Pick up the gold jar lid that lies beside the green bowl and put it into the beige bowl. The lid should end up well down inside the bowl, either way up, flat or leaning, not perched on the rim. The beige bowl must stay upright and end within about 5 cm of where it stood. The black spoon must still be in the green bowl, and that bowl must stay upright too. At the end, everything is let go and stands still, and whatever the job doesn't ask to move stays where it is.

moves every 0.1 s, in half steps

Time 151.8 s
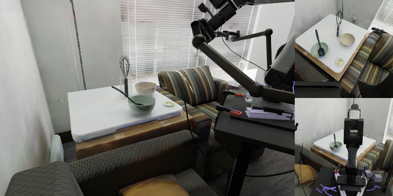C523 R566524460436566538550499586074

R485522505499500498500
R469546510497500495500
R457570516494500492500
R449598518491500486500
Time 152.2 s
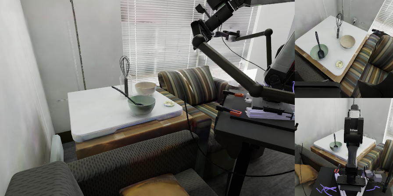C523 R562526462435566538550499587074

R450614515490500483500
R469590508491500486500
R469586508492500488500
R468586511493502490500
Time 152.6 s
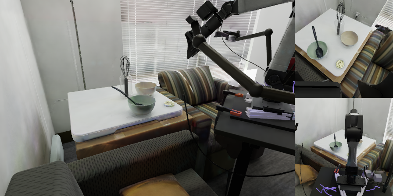C523 R556536464438570536549499587074

R459602513492502488500
R471594505491502486500
R475598503491502486500
R474596506492502488500
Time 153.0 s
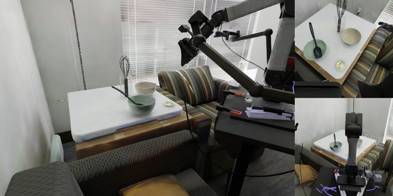C523 R550546466440572533548499588074

R469610508491502486500
R479598503491502486500
R481598502491502486500
R479594503492502488500
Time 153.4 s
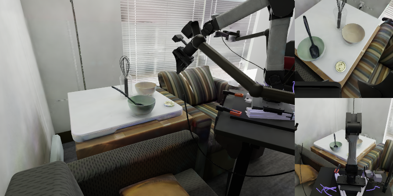C523 R545557468443576531547499588074

R471606505492502488500
R480590500492502488500
R479586501493502490500
R474580506494502492500
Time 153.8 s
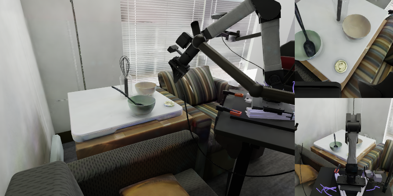C523 R542569469447580529547500588074

R470580507495502494500
R476588505494502492500
R484584499494502492500
R484574499494502492500
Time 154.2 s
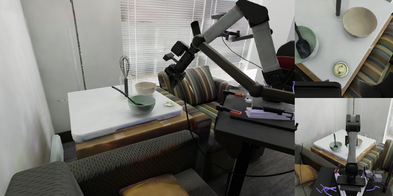C523 R539580470450582527547500588074

R484566499495502494500
R487558500496502495500
R492552497496502495500
R496548495495502494500
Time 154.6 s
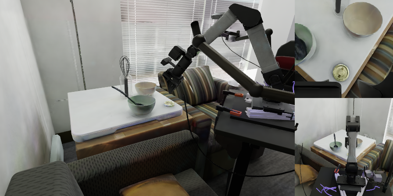C523 R537585471451583526547500588074

R497542495495502494500
R499542494495502494500
R501544493495502494500
R503548492495502494500
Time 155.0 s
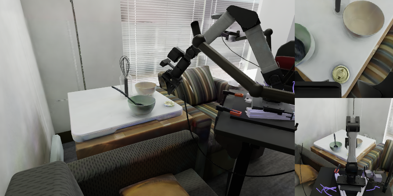C523 R536587471451583526547500588074

R505546491495502494500
R505542491495502494500
R505538491495502494500
R505536491495502494500
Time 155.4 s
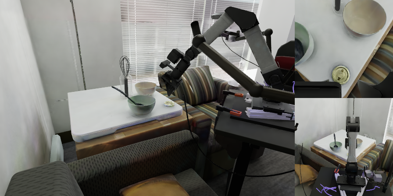C523 R536589471451583526547500588074

R505534491495502494500
R506532488495502494500
R506532488495502494500
R506532490495502494500
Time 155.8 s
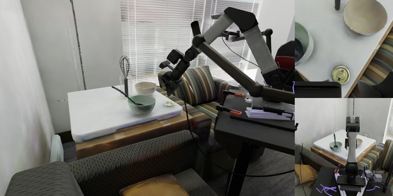C523 R535590471452584526547500588074

R506528490496502495500
R506518495
R503506496
hold
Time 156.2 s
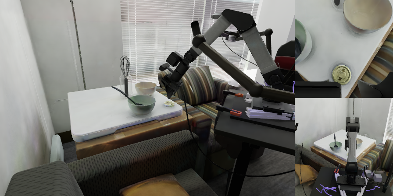C523 R536593470453585525548501588074

R504502498
R504502498
R506504499
R505504497
R505504497
R506504499
R505504497
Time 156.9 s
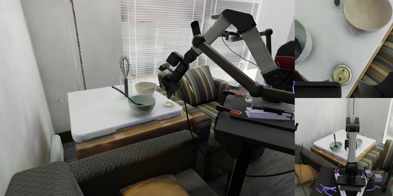C523 R536593470453585525548501588074

R504502498
hold
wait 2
R505508496
R505518491
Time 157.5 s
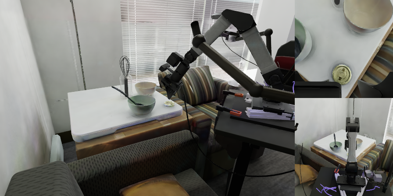C523 R536594470453585525548501588074

R506528488
R504530489
R501534493
R501538497
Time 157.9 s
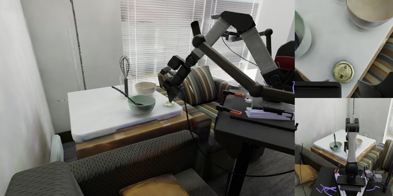C523 R538598467453585524547501588074

R496538502
R494536505
R492524506
R488516508
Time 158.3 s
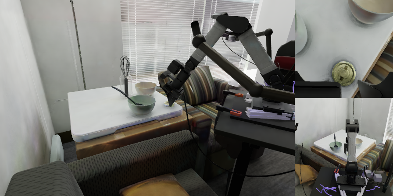C523 R538603467454585524547501588074

R483510510
R482510513
R476504516
R469496519
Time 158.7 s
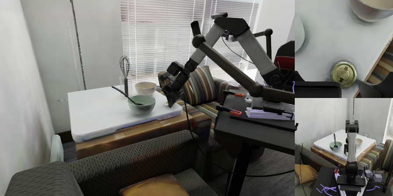C523 R537605468454586523547501588074

R471494518
R476494516
R484494512
R487496510
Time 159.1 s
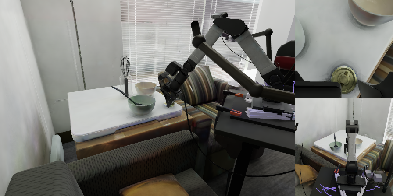C523 R535605469453585524547501588074

R489496510
R489496510
R492496506
hold
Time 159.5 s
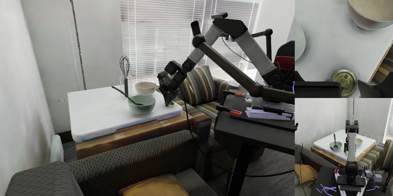C523 R533604470452584525547501588074

R504502500
R506504499
R506504499
hold
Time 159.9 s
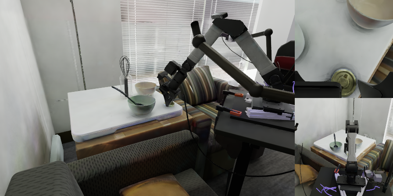C523 R534604470453585525547501588074

hold
hold
R500500500500500500465
R500500500500500500465
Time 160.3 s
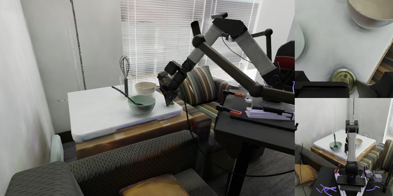C523 R534604470453585525547500588062

R500500500500500500477
R500498500500500500479
R500480500500500500479
R498464501500500500479
R493424508503500505490
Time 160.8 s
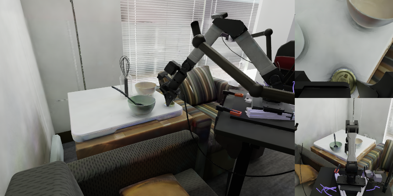C523 R534604470454585524548500588062

R487386515507502510490
R465350539512504521490
R456362538514504524490
R442358556516504530490
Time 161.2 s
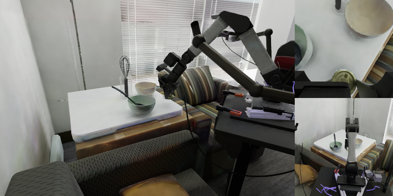C523 R530591472450582527548500588062

R451388565515506526490
R453406573516506524490
R449414579516506524490
R463436557512504516490
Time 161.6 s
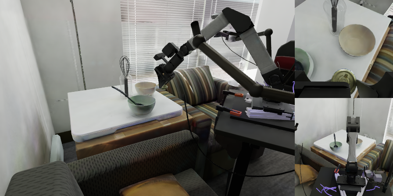C523 R522579482442574534551501586062

R460458556511502515490
R460484561510502511490
R453494573510502513490
R467494560509502509490
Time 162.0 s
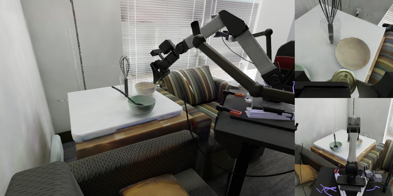C523 R515576490439569538553501585062

R468486557510500513490
R463480553511498515490
R456478552512498516490
R460480550512498516490
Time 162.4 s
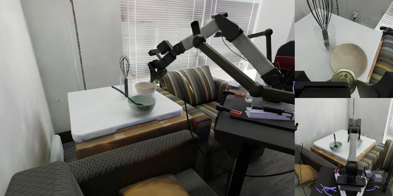C523 R511576497437566541555501583062

R465482543511498515490
R470482539510496513490
R471480536510496513490
R474480534510496511490
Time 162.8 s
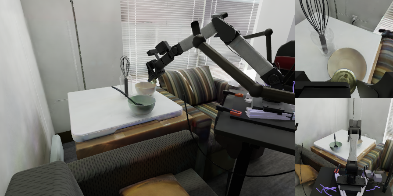C523 R508577500436564543556501583062

R475480532510496511490
R478482528510496511490
R482484526509496509490
R482484526509496509490
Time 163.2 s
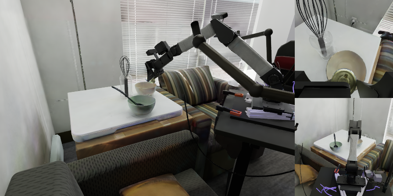C523 R506577502435562544556501583062

R483484524509496509490
R488484521508496507490
R489482519508496507490
R489482519506496508490
R488484517506496508490
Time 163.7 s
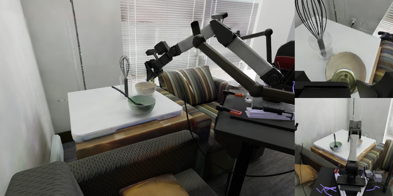C523 R505576503434561544556501583062

R490484516508496507490
R491486513505496506490
R493490508504496505490
R495494503
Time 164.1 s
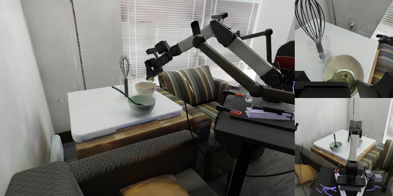C523 R505575506433558546556500583062

R495498498
R496500495
R497502495
R500502496
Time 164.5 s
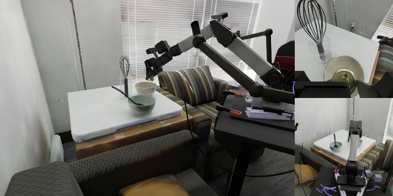C523 R504574506432558545555500583062

R500502496
hold
hold
R488522508
R475542518
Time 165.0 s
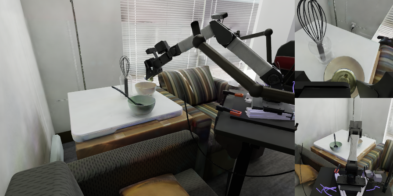C523 R503575507431557545555500583062

R466564527498500496490
R471574523495500494490
R485562516494500492490
R497554508493500490490
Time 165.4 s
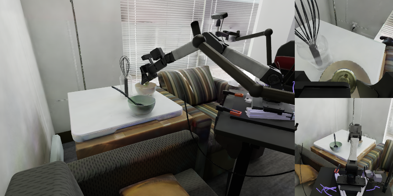C523 R496585511431557545555500584062

R501542506494502492490
R500538509497502493490
R503538507496502491490
R510536502493502490490
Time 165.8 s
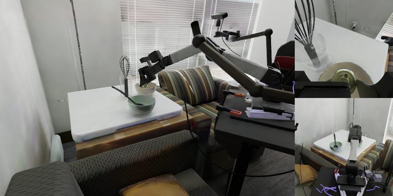C523 R493589512431556545555500584062

R513534500493502490490
R513532500493502490490
R510532502496502491490
R510532502496502491490
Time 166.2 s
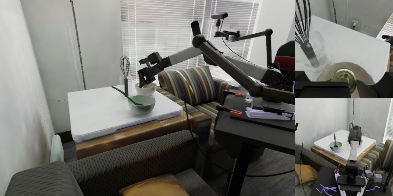C523 R493591513431557545555500584062

R513532500494502492490
R515530499494502492490
R515526499494502492490
R515520499496502491490
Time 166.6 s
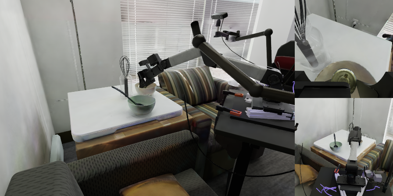C523 R492594513431558545555500584062

R513516500497502493490
R515514499497502493490
R515514499497502493490
R515514499497502493490
R515514499497502493490
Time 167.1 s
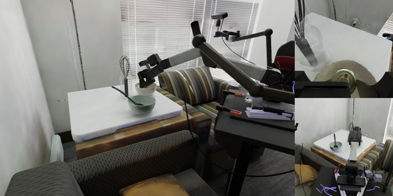C523 R493594513432559544555500584062

R511510499497502495490
R509508500
R504504500
hold
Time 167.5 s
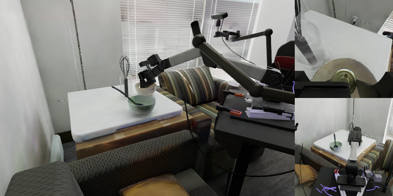C523 R494595513433560544555500583062

hold
R502502499499500498514
R502502499499500498508
R500500500500500500507
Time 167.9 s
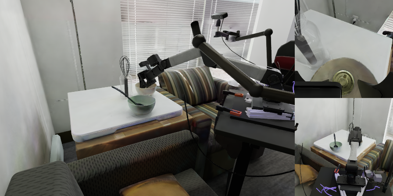C523 R494595513434561544555500583070

R498498501500500500495
R499470498
R501440497499500498500
R510396493499500498505
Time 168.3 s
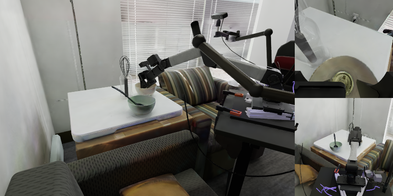C523 R496596512435563542555500583069

R513352490500500500505
R508358494
R522334485503500507500
R538330473503500507500
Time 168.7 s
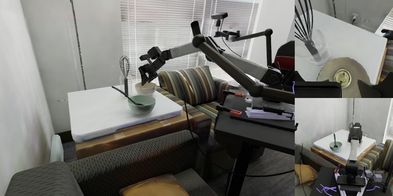C523 R499584510438567541555500583074

R535364475
R528372480506500508500
R530390479506500508500
R534418477503500505500
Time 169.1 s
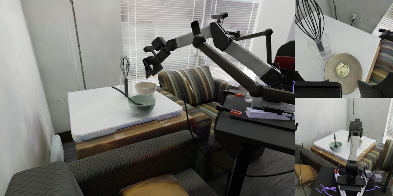C523 R506572505439569540555500583074

R520424486506500508500
R503426496508500512500
R496430502508500512500
R491432504509500514500
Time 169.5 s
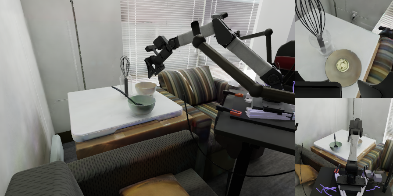C523 R509571503440570539555500583074

R491432504509500514500
R491432504509500514500
R491432504509500514500
R489434505509500514500
R488444508508500512500
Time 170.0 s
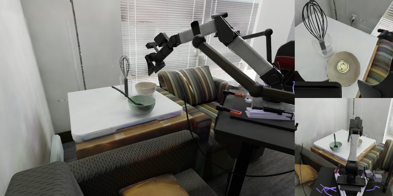C523 R509565504438567541555500583074

R491468504506500508500
R496494502
R499514498
R503520496
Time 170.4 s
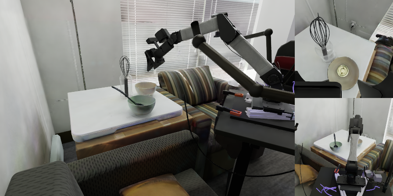C523 R507561504435563543555500583074

R503520496
R503520496
R504518498
R504516498
R504516498
R504516498
R504514498
R502512499
R502512499
R502510499
R502512499
R502510499
R502510499
R502510499
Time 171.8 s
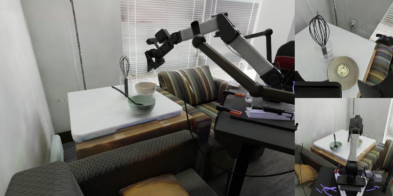C523 R507561504436564542555500584074

R502510499
R502508499
R502504499
hold
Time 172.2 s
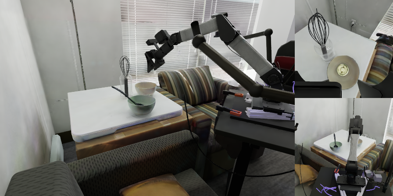C523 R508562504436564542555500584074

hold
hold
hold
hold
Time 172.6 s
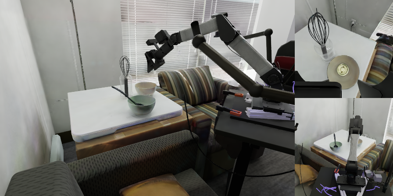C523 R508563504436564542555500584074

hold
hold
hold
hold
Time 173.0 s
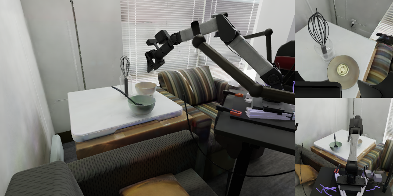C523 R508563504436564542555500584074

done
